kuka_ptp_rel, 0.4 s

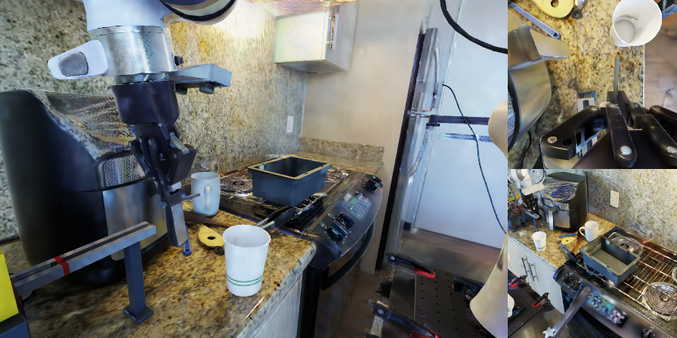R joints 40 16 -6 -106 -7 115 -48, 500 311 181, -2 -17 -99, -100 9 1, 5. Camera 205 535 319, 53 -81 -25, -83 -55 3

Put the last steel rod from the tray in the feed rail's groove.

PTP_REL {A1 -0.37, A2 8.86, A3 4.27, A4 11.83, A5 -1.43, A6 -3.63, A7 0.85}
GRIP(0.0)
